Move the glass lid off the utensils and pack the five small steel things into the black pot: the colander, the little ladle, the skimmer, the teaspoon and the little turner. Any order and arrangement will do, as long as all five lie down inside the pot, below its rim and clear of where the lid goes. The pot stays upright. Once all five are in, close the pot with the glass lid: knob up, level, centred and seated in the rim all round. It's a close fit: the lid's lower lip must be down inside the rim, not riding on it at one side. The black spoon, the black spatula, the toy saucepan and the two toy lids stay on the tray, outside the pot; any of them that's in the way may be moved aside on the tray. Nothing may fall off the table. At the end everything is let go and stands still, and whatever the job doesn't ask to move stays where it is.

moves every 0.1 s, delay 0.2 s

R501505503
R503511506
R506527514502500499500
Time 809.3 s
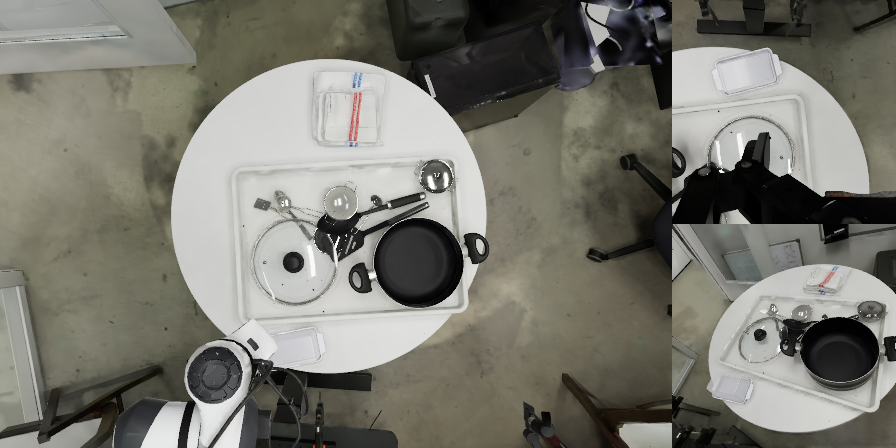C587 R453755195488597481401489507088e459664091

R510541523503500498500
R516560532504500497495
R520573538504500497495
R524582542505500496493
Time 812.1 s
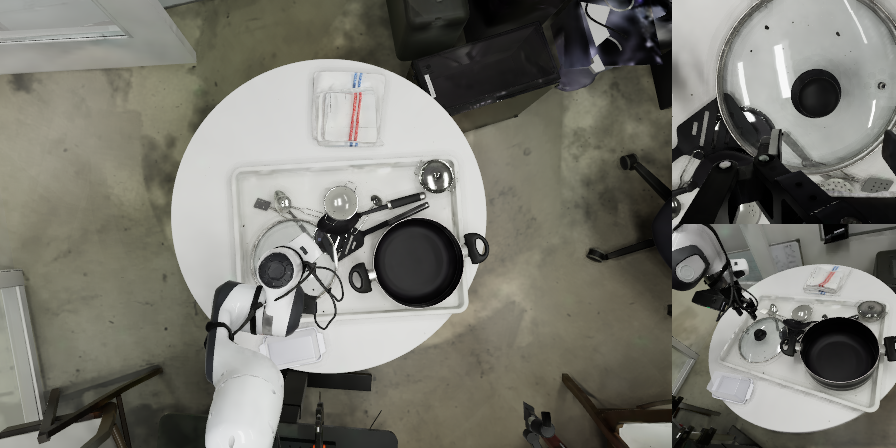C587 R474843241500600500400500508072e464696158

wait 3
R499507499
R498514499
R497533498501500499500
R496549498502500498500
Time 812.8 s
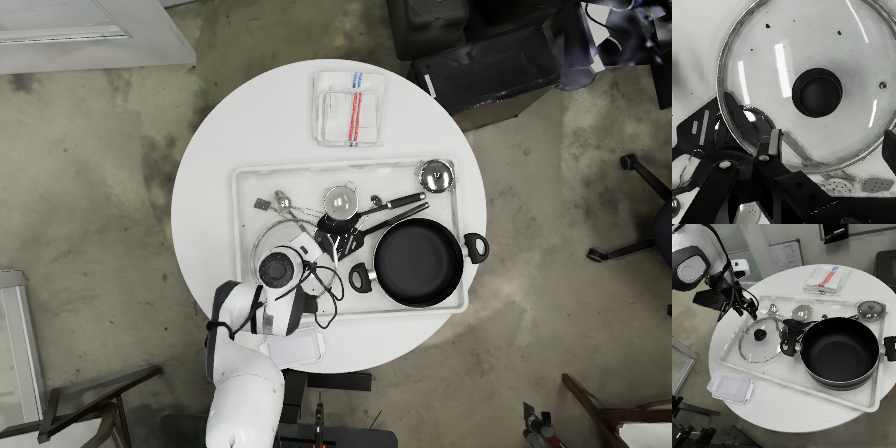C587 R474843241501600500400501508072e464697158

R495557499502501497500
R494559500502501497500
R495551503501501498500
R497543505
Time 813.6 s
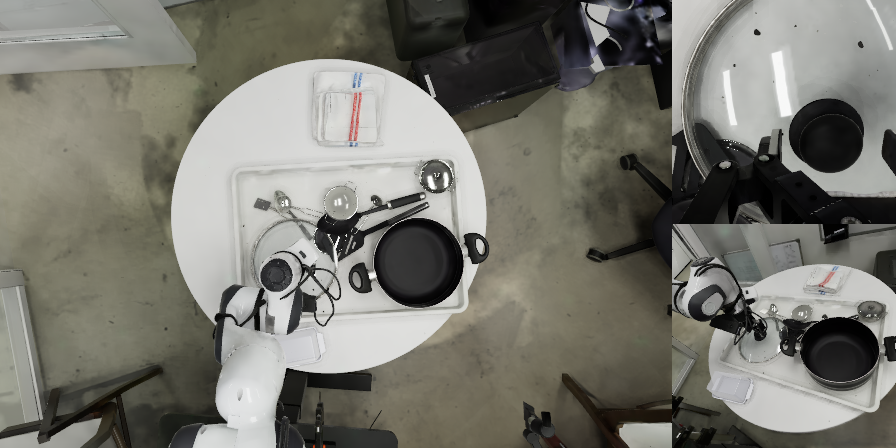C587 R473868239502600502400502506072e463713168

R499500503500503499500
R499499502500503499500
R499499501500503499500
R499500500500503499500
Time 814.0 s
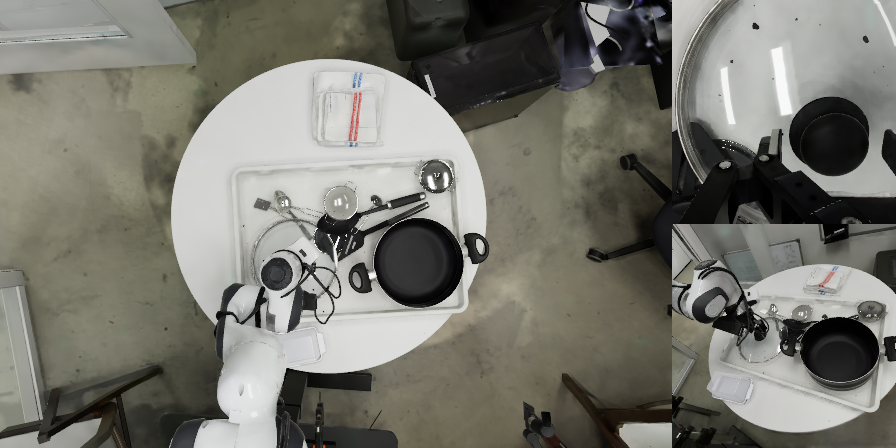C587 R473870240503600503400502506072e463716168

hold
hold
hold
hold
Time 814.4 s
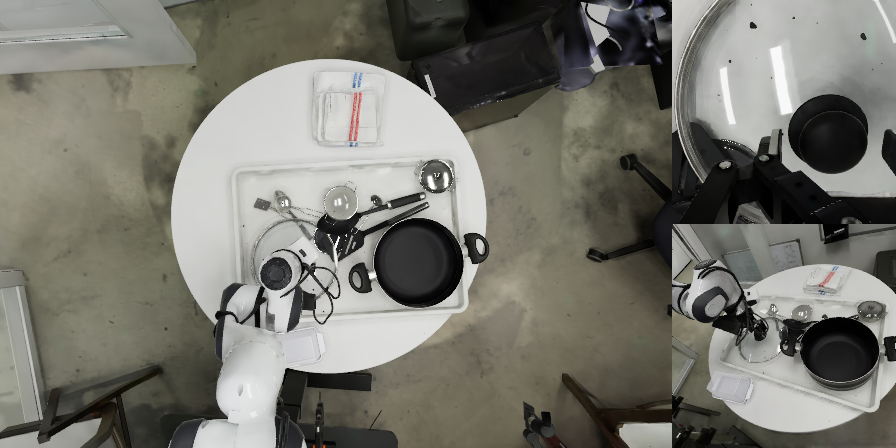C587 R473870241503600503400503508072e463716168

hold
hold
hold
hold
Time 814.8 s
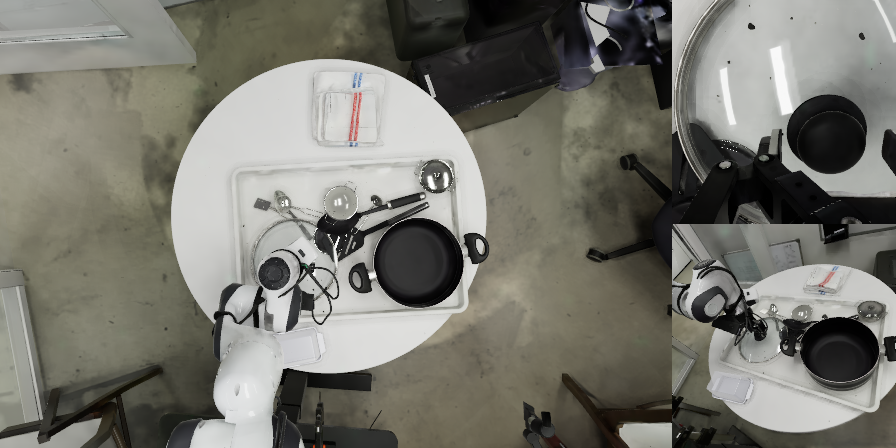C587 R473870241504600503400503509072e462716169

hold
R500500500500500500460
R500500500500500500460
R500500500500500500460
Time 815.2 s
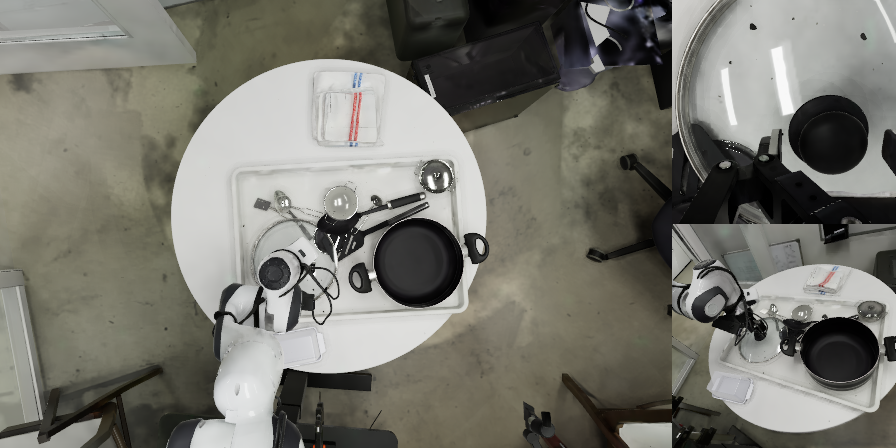C587 R473870240504600503400503509071e462716169

R500499499500500500460
R500500499500500500460
R500500499500500500460
R500496499500500500460
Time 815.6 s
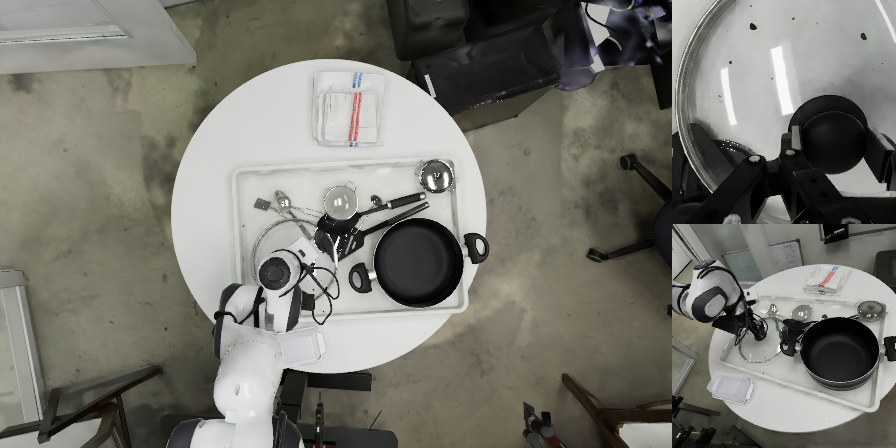C587 R473870240504600503400504509046e462716169

R500492499500500500460
R500485499499500501490
R500478499
R497467498499500503490
R495456497498500505490
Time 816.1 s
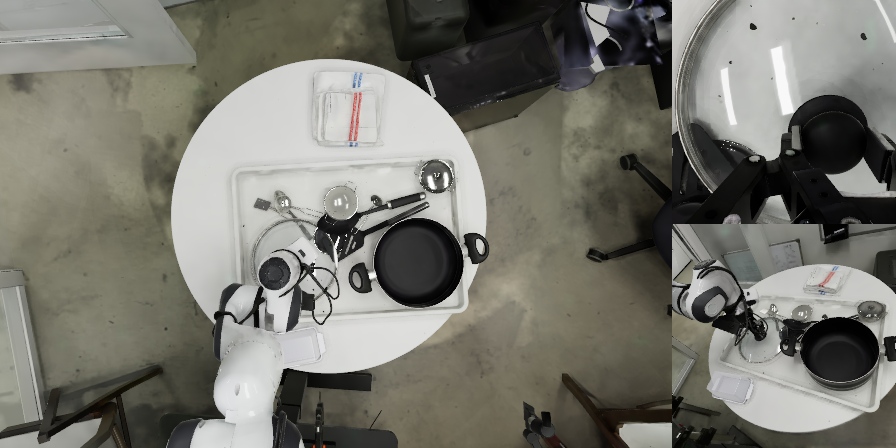C587 R473870240504600503400504509046e462715168

R480455491498500508490
R466457485497499510490
R448466477497499512490
R436474471497499513490
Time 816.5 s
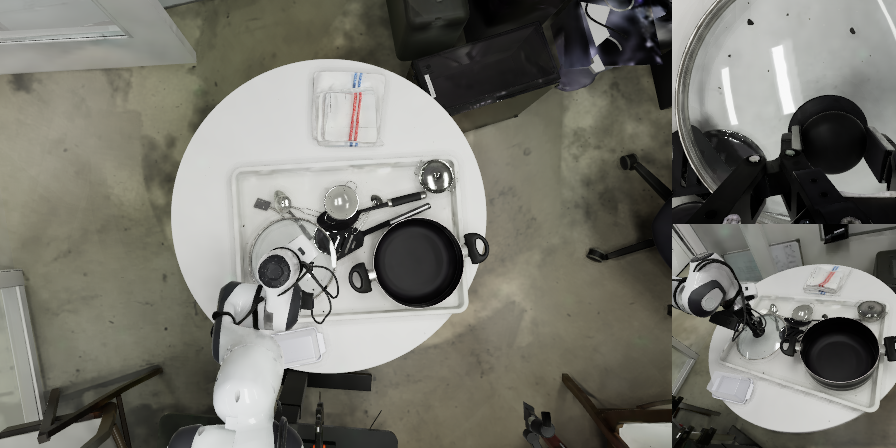C587 R471864241501600503400501509046e463712167

R437485471497499512490
R445492474498499511490
R465501482499499508490
R482509490500500505490
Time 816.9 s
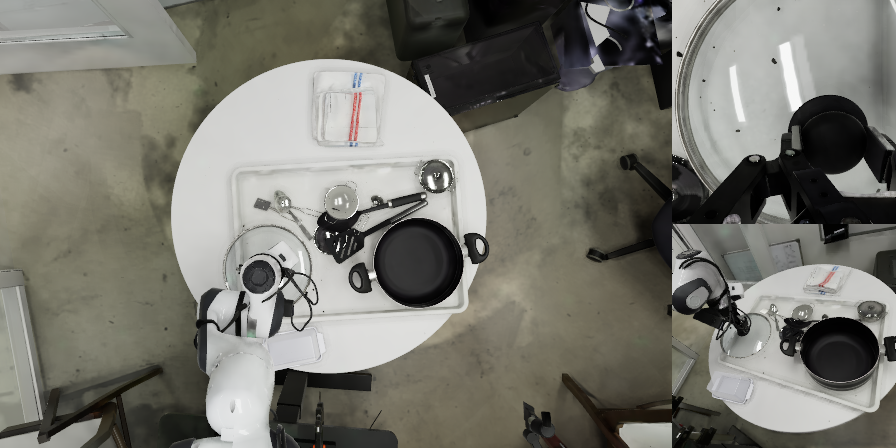C587 R454862235492600499401492509046e462708165

R494510497501500503490
R499509501502500503490
R499505504502500503490
R498501507502500503490
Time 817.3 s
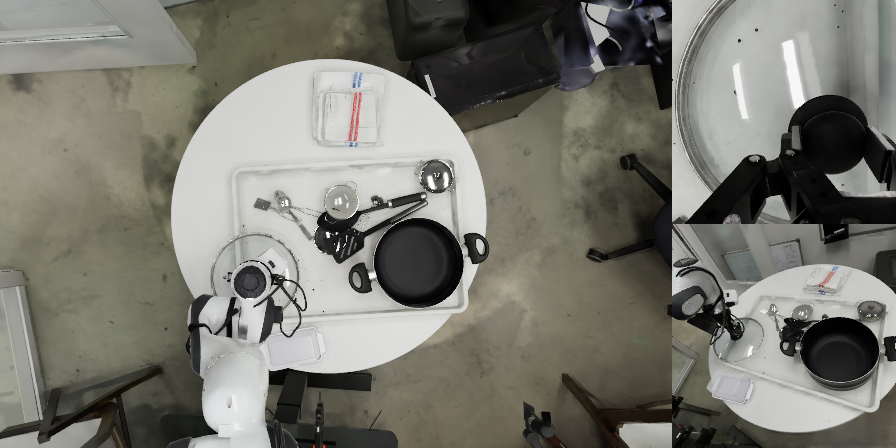C587 R447866230488599497401489509046e462709166

R498498508502500503490
R497498507502500503490
R497497507502500503490
R497497506502500503490
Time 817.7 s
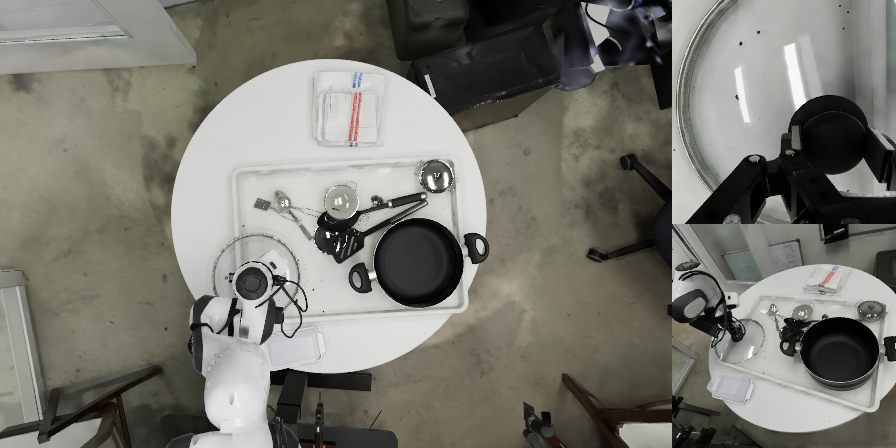C587 R448867230488599497401489509046e462710166

R497497506502500503523
R497497506502500503523
R497497505502499503523
R498498503501499502516
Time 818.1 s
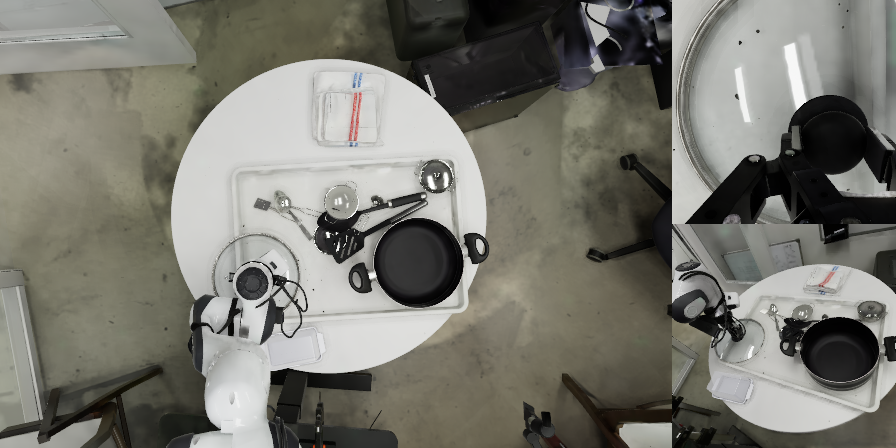C587 R448867231488599498401488510049e462710166

R499500500500499501506
R500501498
R499501497
R499501497
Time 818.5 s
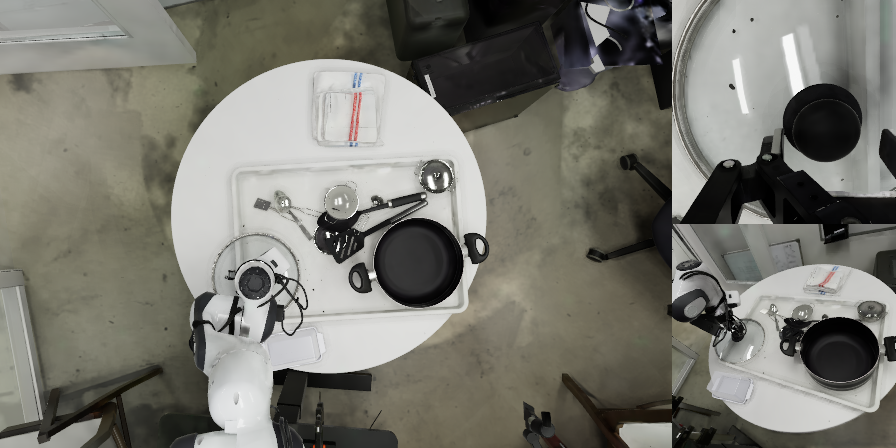C587 R447867233486599500401486509069e463710166

R500501497
R500501498
R500501498
hold
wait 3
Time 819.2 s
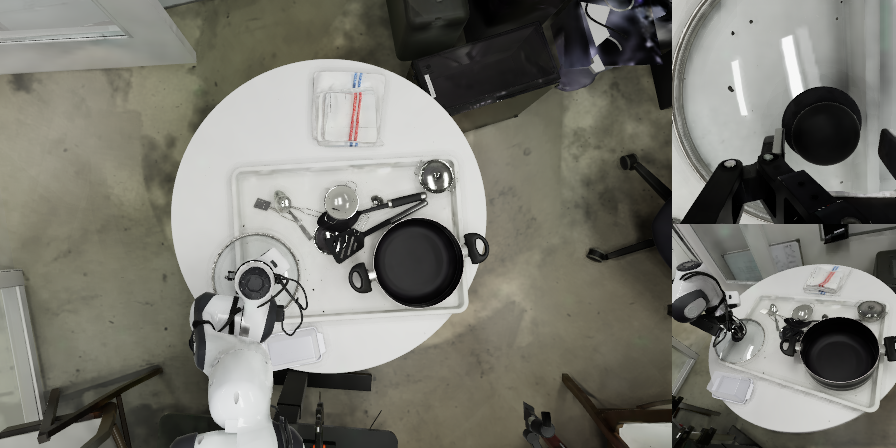C587 R447867232486599499401486509068e464710166

R501493499
R502487499
R507472501
R512458502
R522457505501489498500
R530462507503479496500
R544475512506467494492
R553487517507458493492
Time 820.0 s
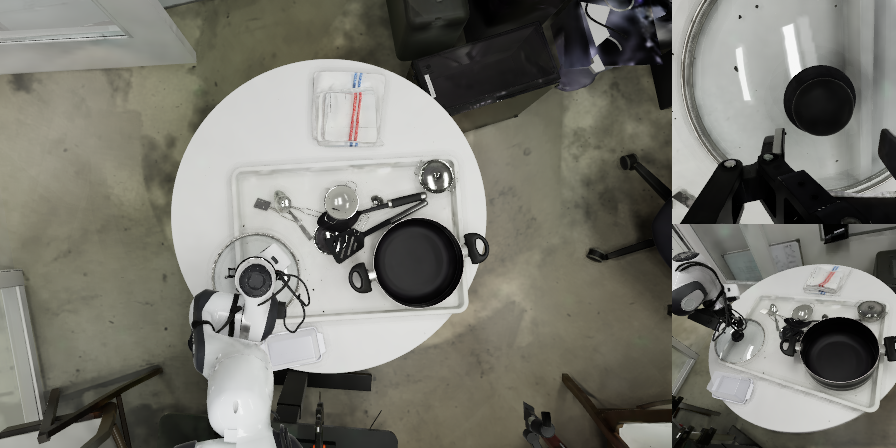C587 R449860236486599501401486504068e465707164

R560495521508453492487
R562499528508451492494
R560501533509450493489
R556504537509450493495
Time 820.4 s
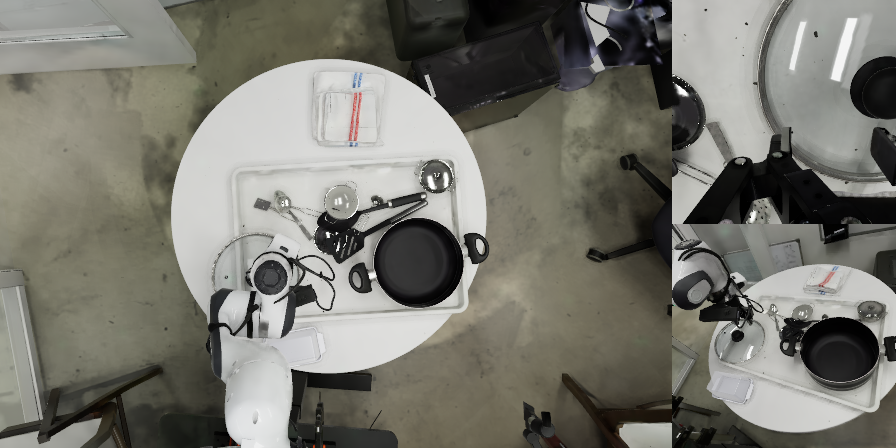C587 R464855240492600504407494463056e471704162

R555505538509450493490
R555506539509449493495
R555506540509450493490
R555506540510450494494
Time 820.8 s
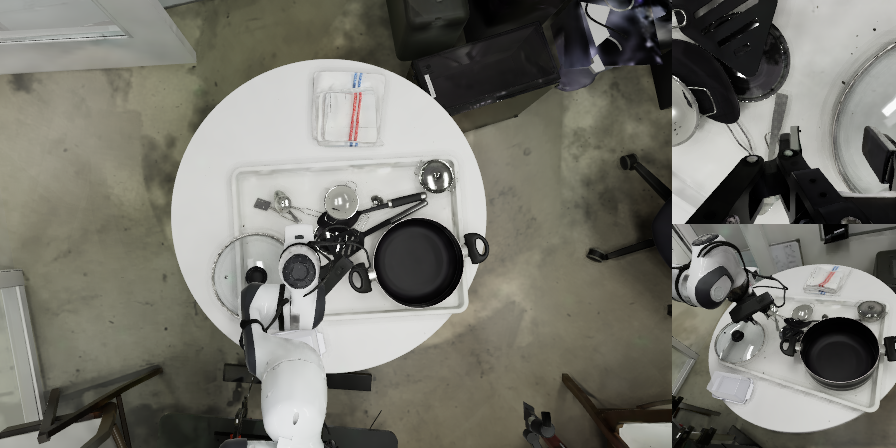C587 R482854249496599511437506423046e482708162

R551505538509455494491
R547505536508459495495
R538505531507466495494
R530505528506471496500
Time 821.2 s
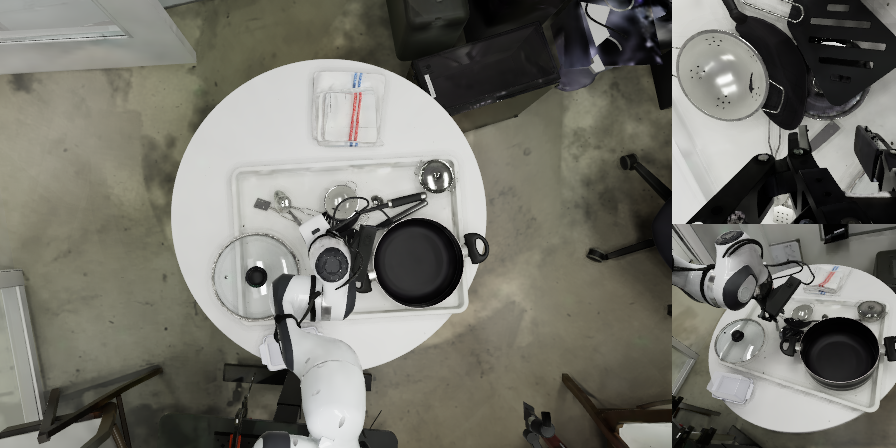C587 R498855258495598518481517403035e494716160

R520505522505479497500
R514504517503485498500
R508503512502491499500
R505502509501494499500
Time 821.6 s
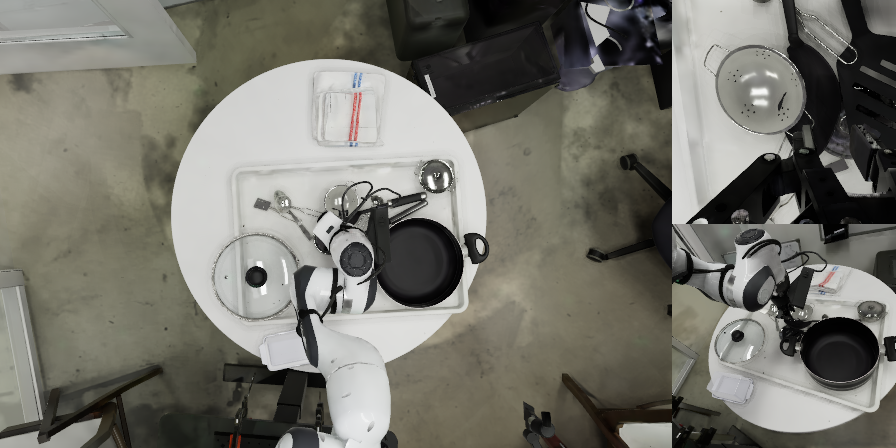C587 R507856264493597522509523403031e502722159

R503501506500497499500
R502501504
R503501504
R503501503
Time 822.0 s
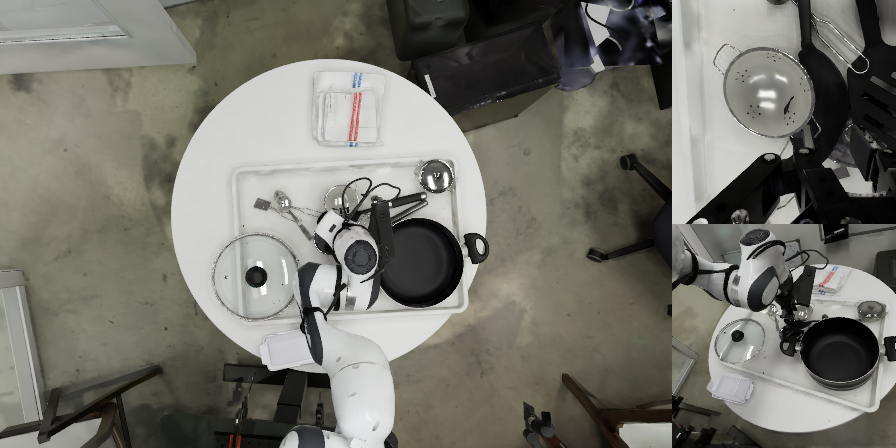C587 R508856266492597523514524404031e503725159

R503501503
R502501502
hold
hold
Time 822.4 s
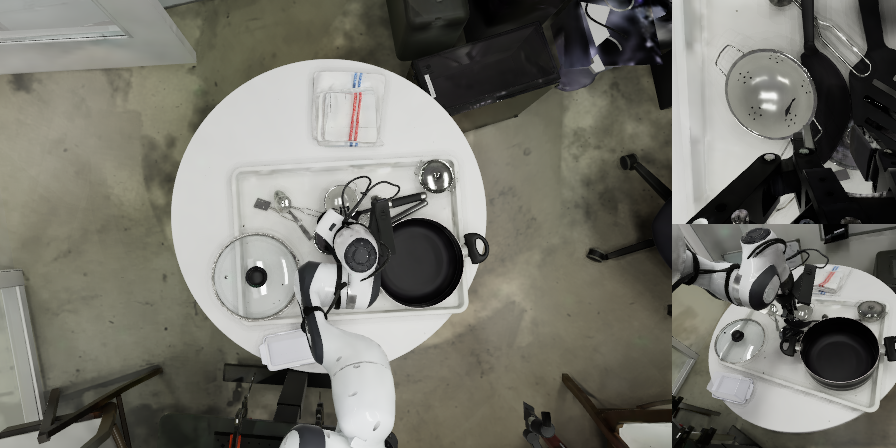C587 R508856266493597523516524404031e503726159

hold
hold
hold
hold
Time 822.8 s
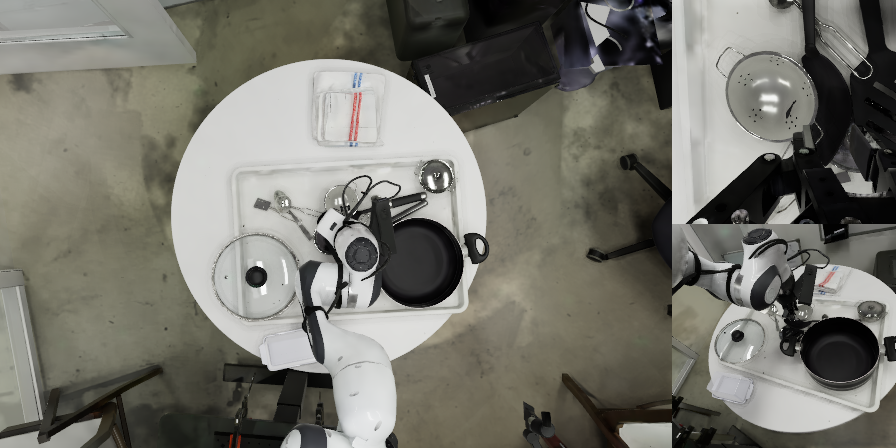C587 R508857267493597523516524404031e504727159

hold
R500504501
R501509503
R502521508
R503533513
R502539516
R500542518
R500538517
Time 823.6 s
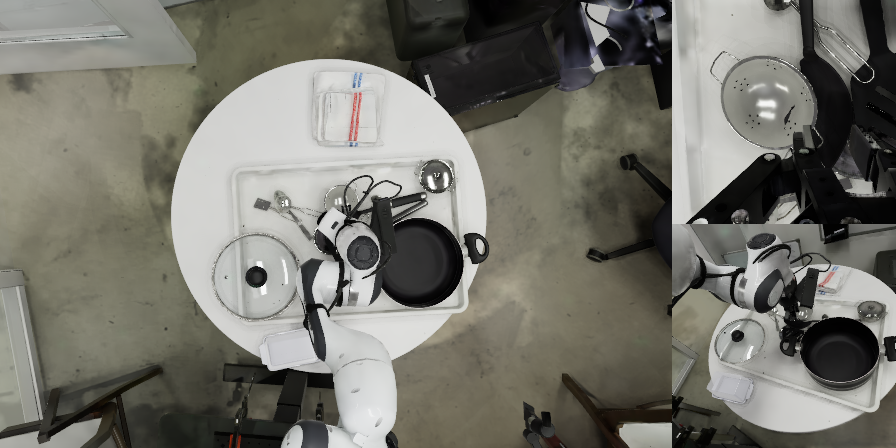C587 R509861267492597522514523404031e504731160

R500533516501498498500
R502524513501497498500
R503516511501497497500
R503509509501497497500
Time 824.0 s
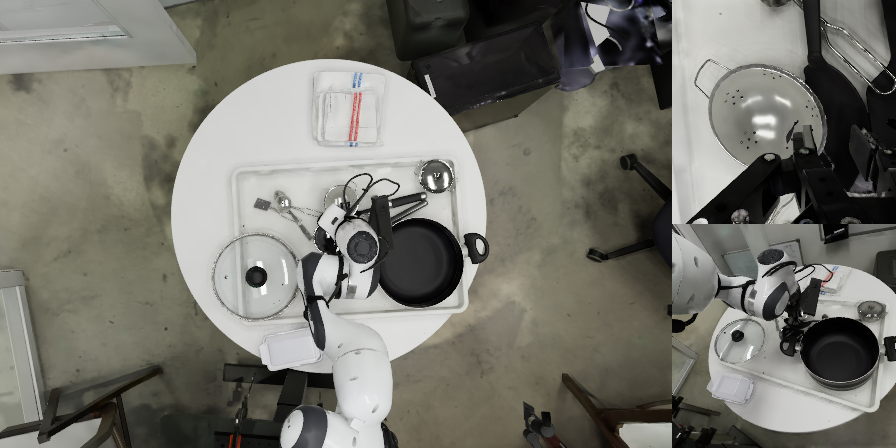C587 R508871270491597523512524404031e503741162

R503504507501497497500
R502502505500497497500
R501502503500497497500
R501502503500497498500
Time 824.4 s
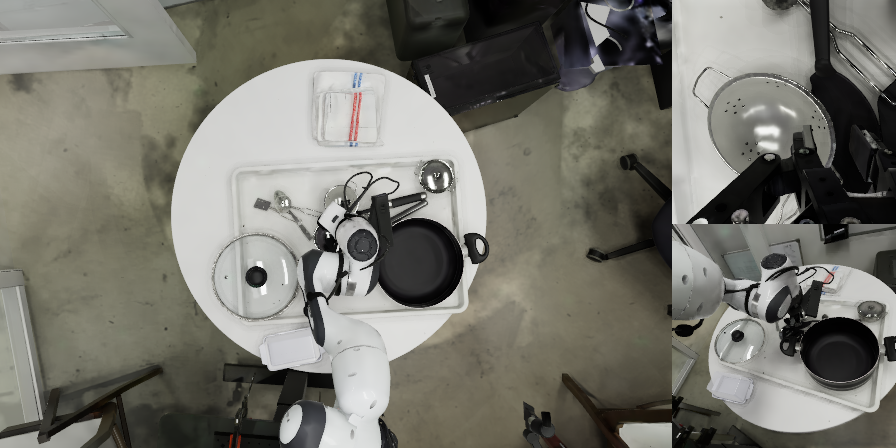C587 R508874272491597523513524404031e502745163

R501502502500497498500
R501502502
R500502501
hold
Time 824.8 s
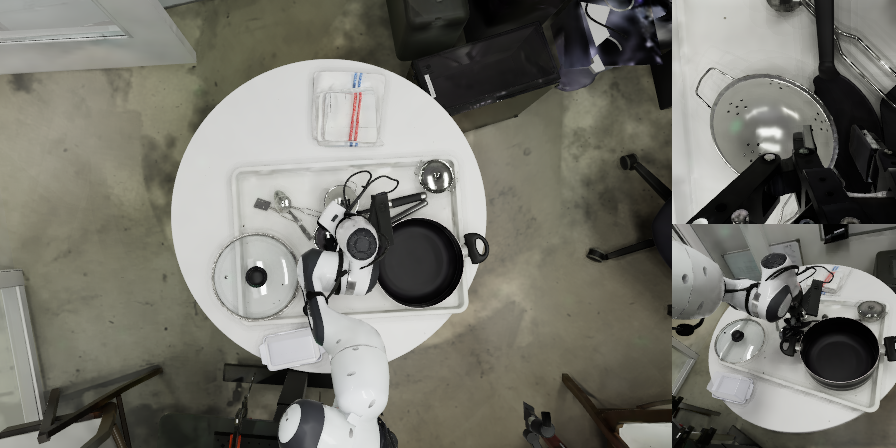C587 R509874272492597523515524404031e501746163

hold
hold
hold
hold
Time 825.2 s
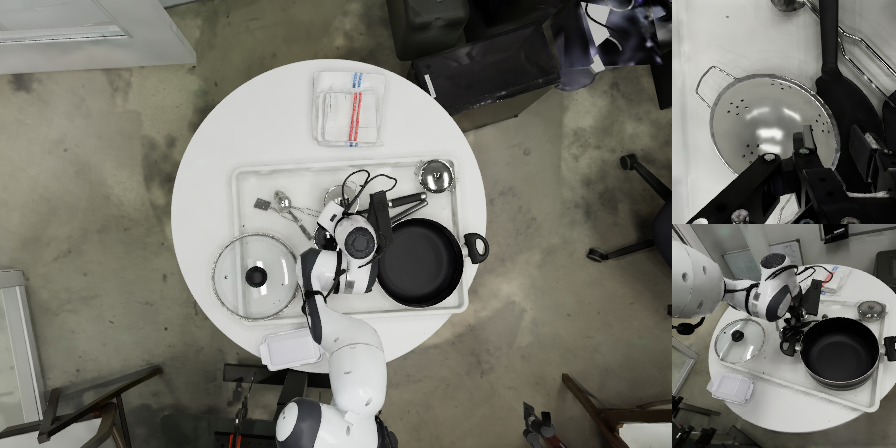C587 R509875273493597523516524404031e500746163

hold
hold
R500499500500500500469
R500499500500500500469
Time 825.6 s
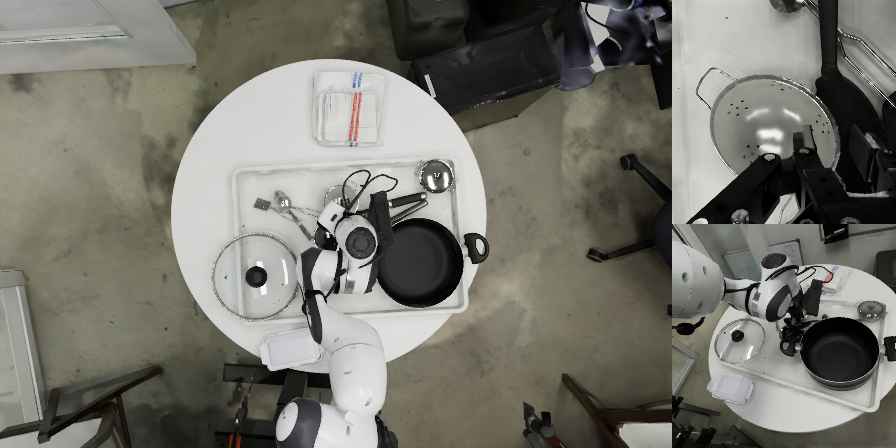C587 R509875273493597523516524404031e500746163

R500499500500500500472
R500499500500500500482
R500499500500500500492
R500500500500500500493
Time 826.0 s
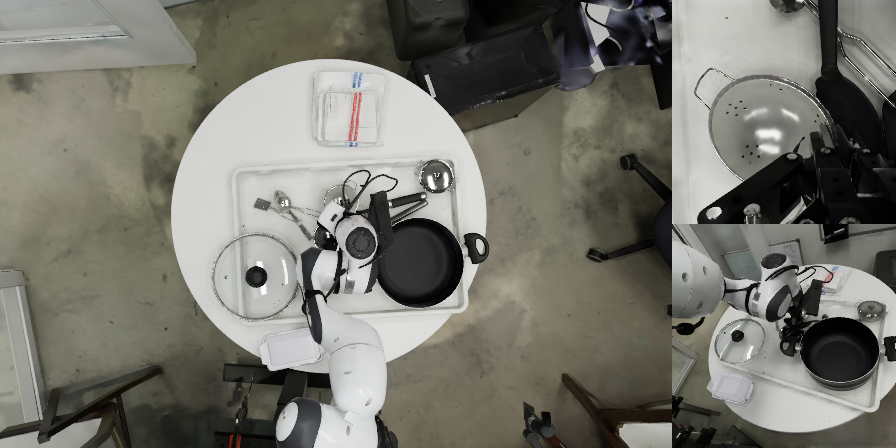C587 R509875273493597523516524404008e500746163

R499494499500502500493
R499488499500503500493
R500476499500506500493
R501466498500509500493
R502450494499514500493
R504437489499517500493
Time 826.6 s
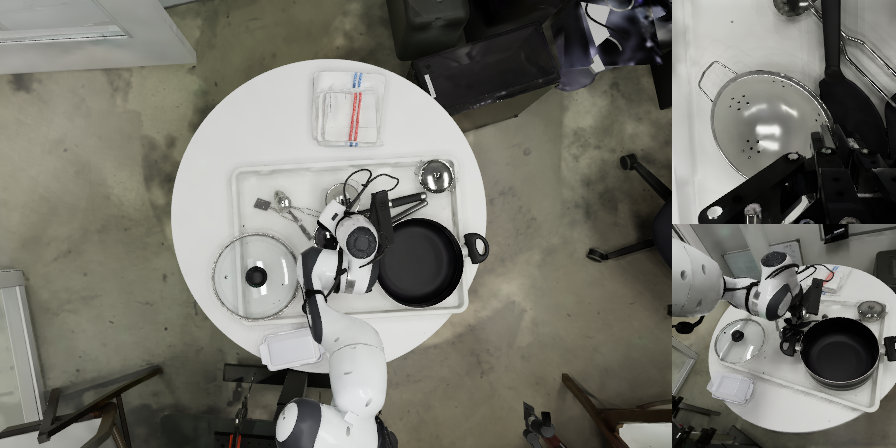C587 R509873274493597524514525404007e500744163

R512428481499521499493
R518424474498524499493
R533435460498526499493
R545448449498527500493
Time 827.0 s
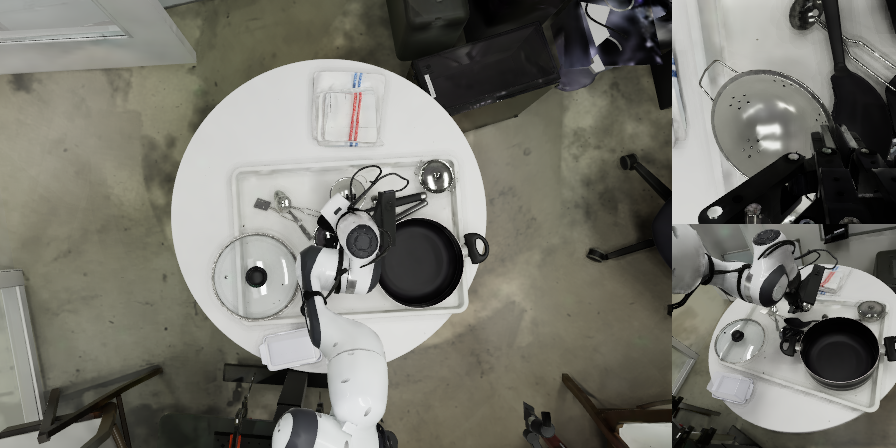C587 R512857275496597525500525403007e500733162

R557468439498527500493
R563483435499527500493
R560493439500524500493
R553497445501522501493
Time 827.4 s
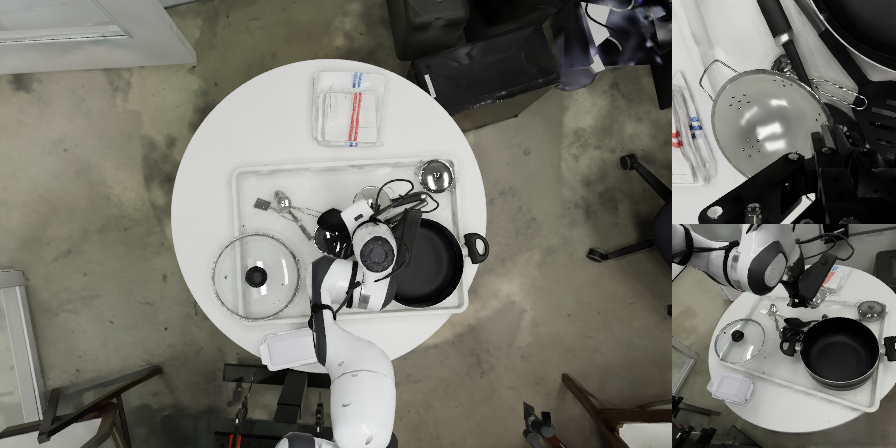C587 R526843266503597523477523406007e501717157

R540497455502519501493
R531495464502516501493
R518494474502512501493
R510493481502509501493
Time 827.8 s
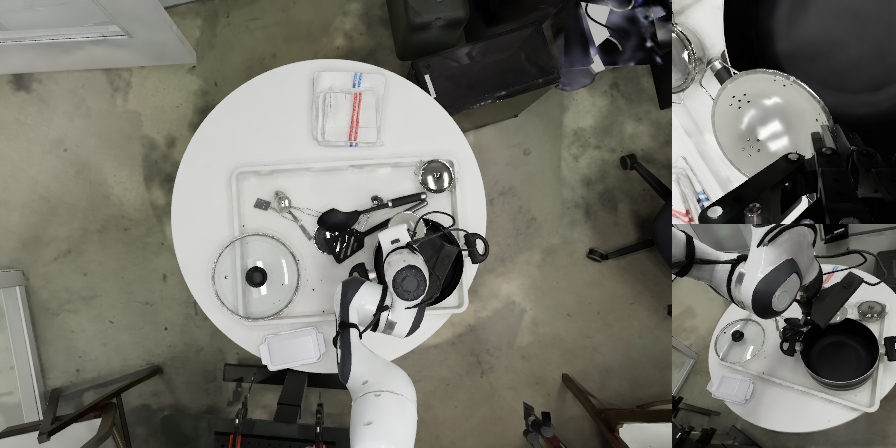C587 R545844251508597522459523412007e506713151

R502492488502507500493
R498493491502505500493
R496493493501504500493
R495493493501503500493
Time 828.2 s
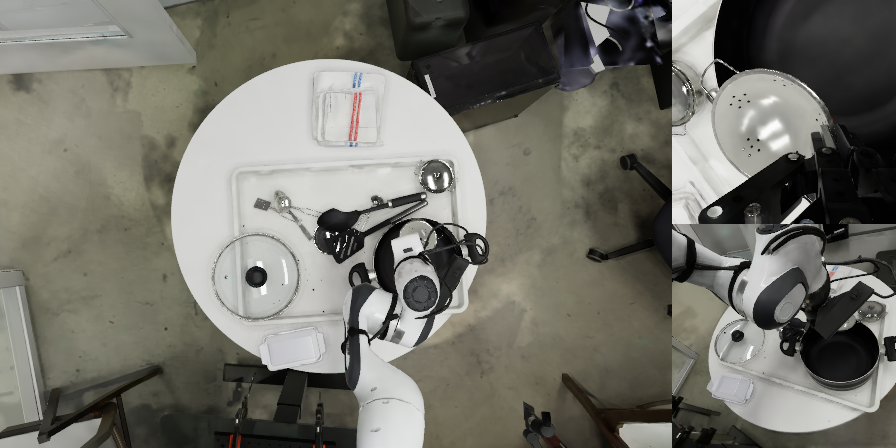C587 R550844247509597521453523415007e507712149

R496493494501503500493
R496494493501503500493
R496494494
R497496495
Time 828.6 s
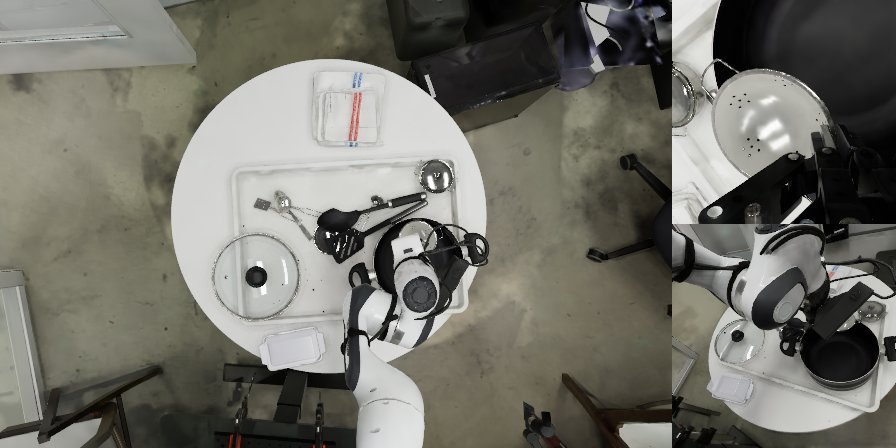C587 R549843247509597522451523416007e507711149

R499498496
R500500498
hold
R502501501
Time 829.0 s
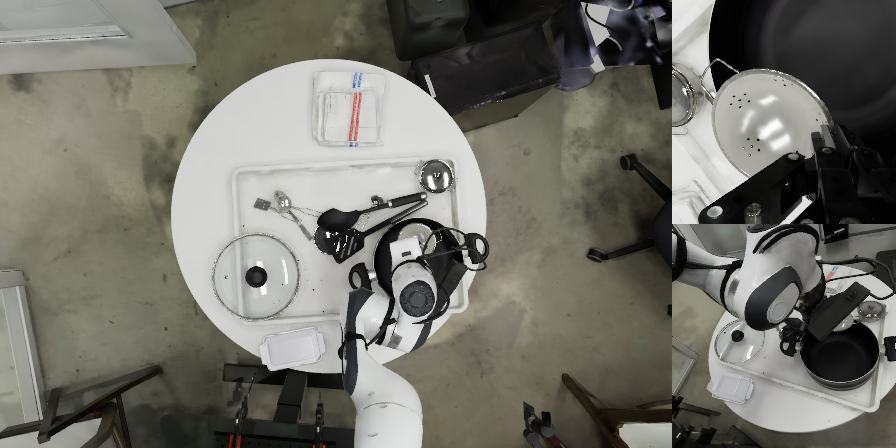C587 R548842245509597522450524417007e507709148

R502501502
R502501502
R502501502
R501501502
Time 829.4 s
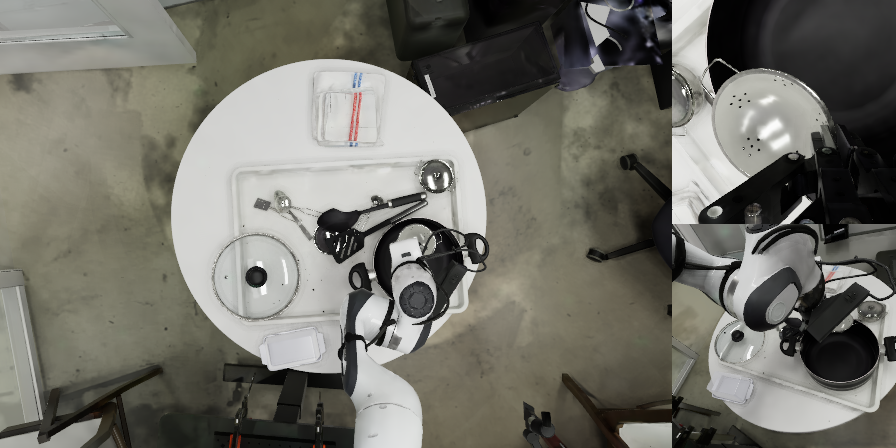C587 R548842245509597522450524417007e507708148

R501501502
R501501503
R501501503
R501508503
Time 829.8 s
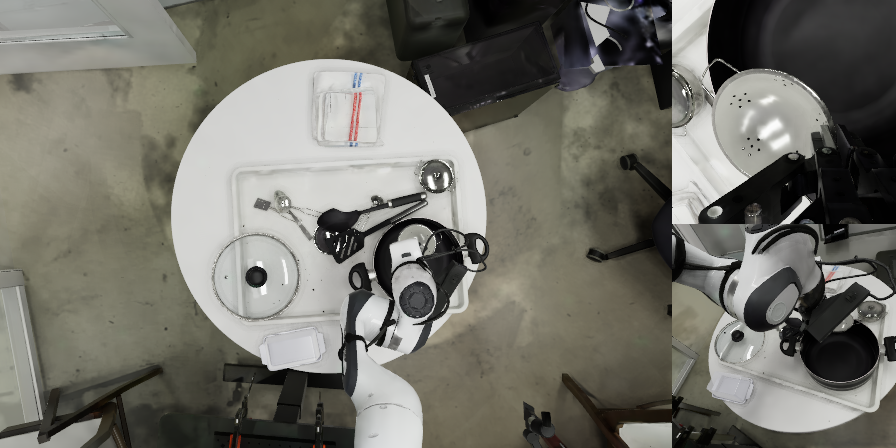C587 R548842245509597522450524417007e507709148

R502514504
R503532505
R504548507
R504562507
R504570507
R503566508
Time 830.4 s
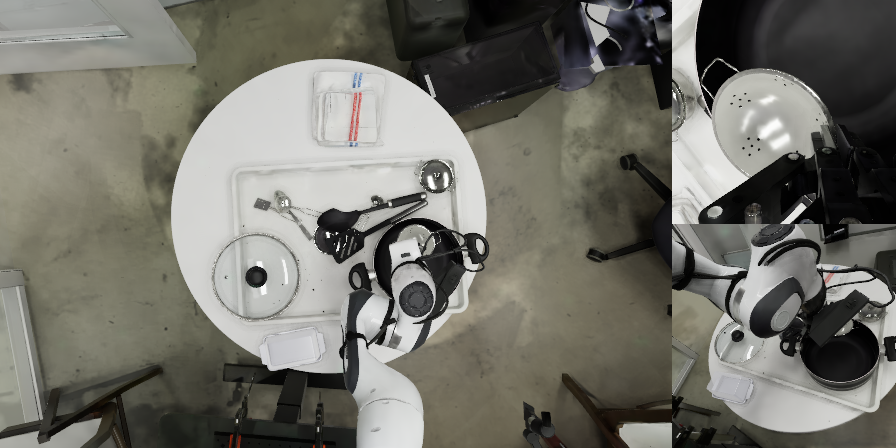C587 R548848244509597522450523417007e508713150

R503558510
R503543511
R504530511
R504520509
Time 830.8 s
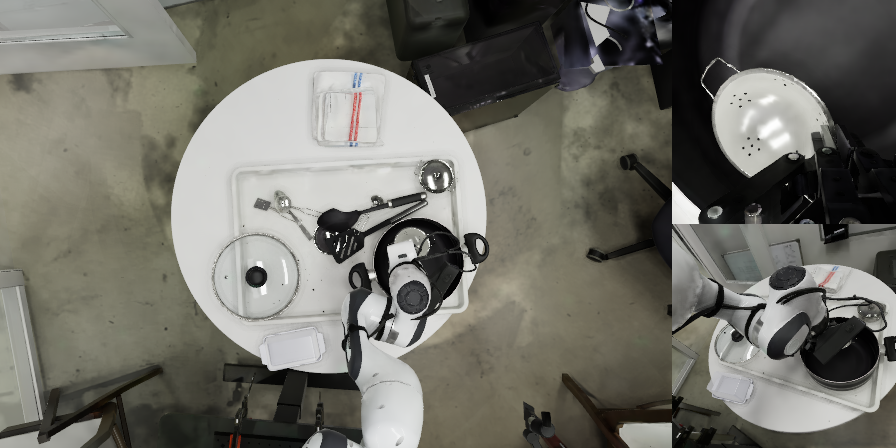C587 R548866244508597522449523417007e510726153

R504514508
R503510506
R503507506
R502506505
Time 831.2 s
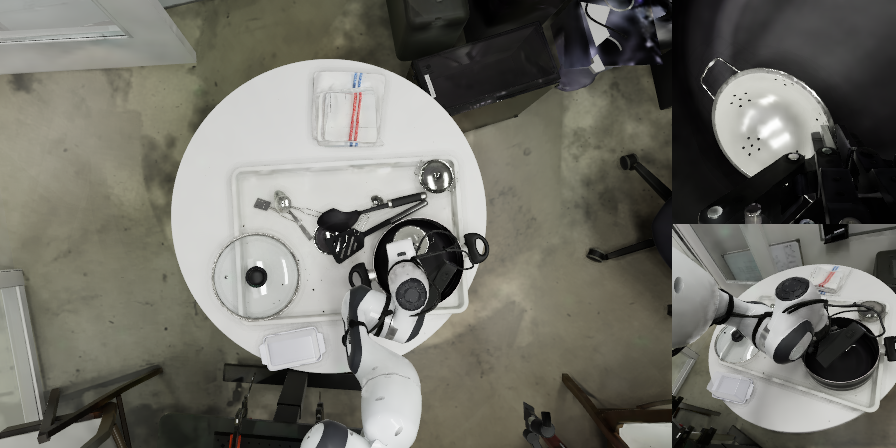C587 R549872245508597522449523417007e511732155

R502505504
R501505503500499498522
R501506503500499498522
R500505503500499499522
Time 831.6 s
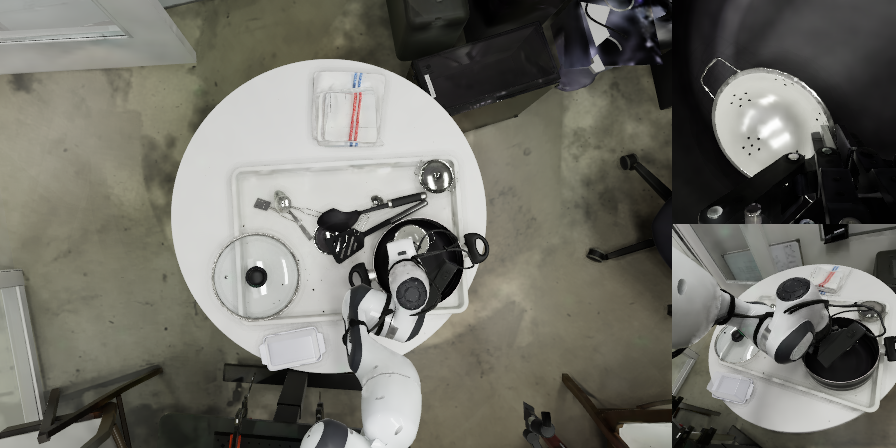C587 R549872246508597523449524417007e511732155

R500505502500500499512
R500503501
hold
hold
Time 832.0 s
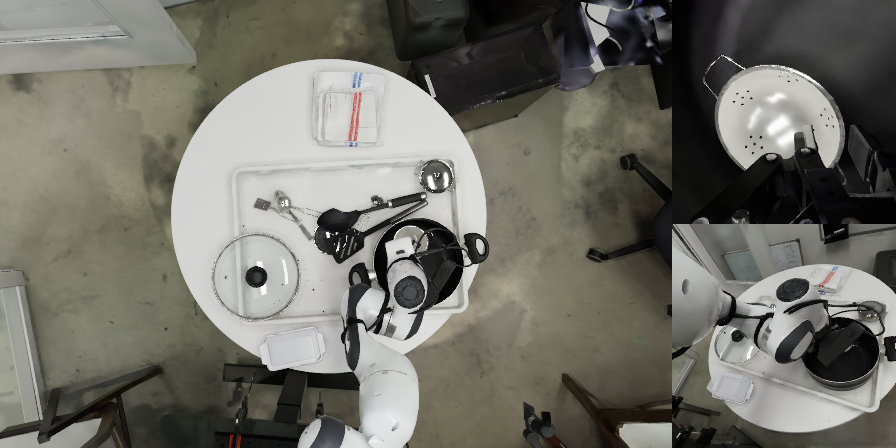C587 R549873246509597523451524417029e510734156

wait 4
R498493500
R496487500
R491469502
R486453504
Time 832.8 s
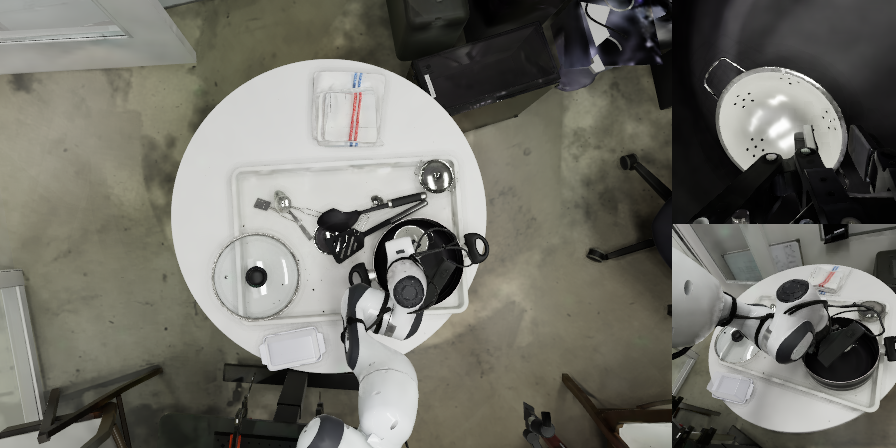C587 R549873247510597523450525417029e509733156

R473435506
R462423506498500502500
R448434505495496505500
R439448504492493507500
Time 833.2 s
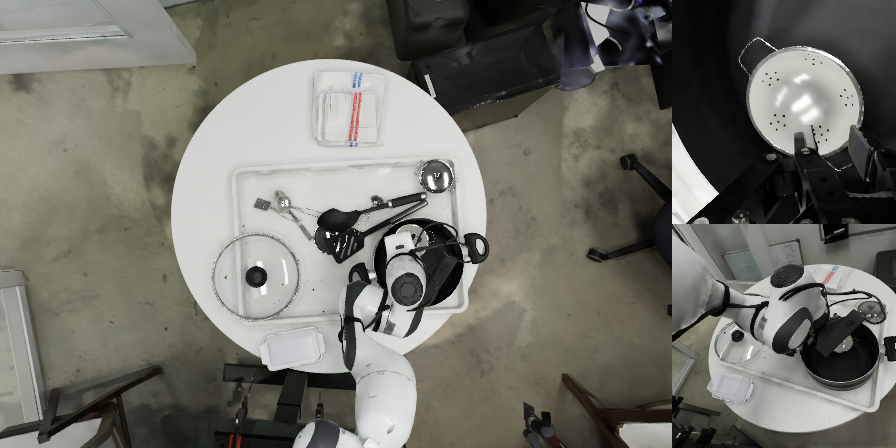C587 R548863252511596526450528418029e507728156

R428475507490490510500
R422497512490488511500
R418517517490487511500
R418530524492487511500
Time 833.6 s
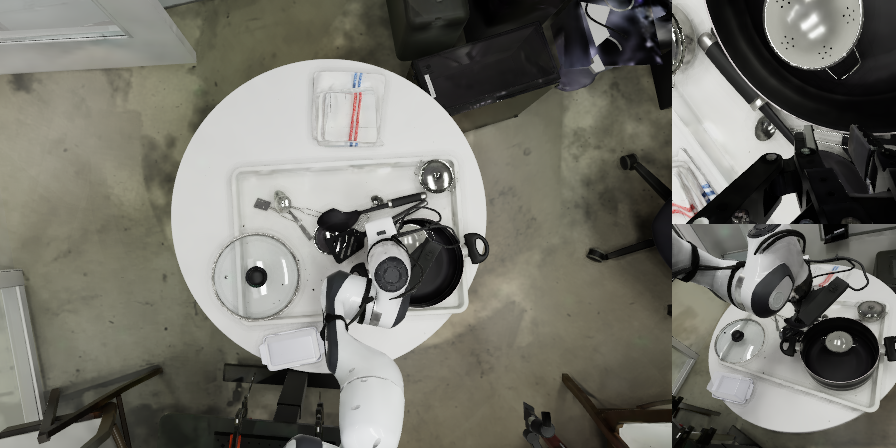C587 R532849258505597522453522414029e502717156

R421539530493487511500
R424544533493486511500
R433543532494487510500
R441539532495488510500
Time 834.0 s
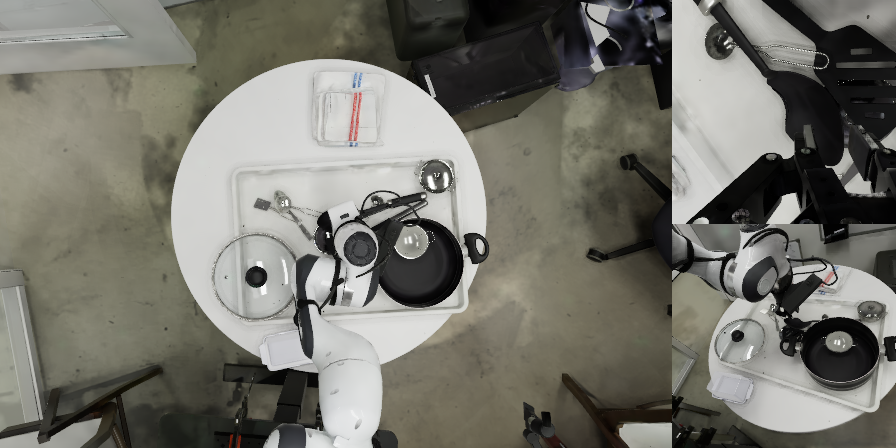C587 R506855264494599514461511409029e497723161

R453532528496489509500
R462525525496490508500
R475517519497492507500
R483511515498494506500
